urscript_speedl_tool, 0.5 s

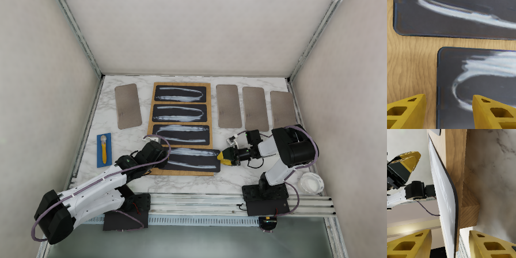R 133 930 365, -96 23 -12, 24 97 0, 33. L -142 892 368, 22 79 57, 97 -22 -6, 40. Camera 979, 1 87 49, 100 -1 0

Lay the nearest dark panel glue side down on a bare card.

speedl(in_tool([-0.001, 0.000, 0.004, 0.00, 0.00, 0.00]), a=5) # right
rq_move(168) # right
speedl(in_tool([0.000, 0.000, 0.000, 0.00, 0.00, 0.00]), a=5) # left
rq_move(147) # left
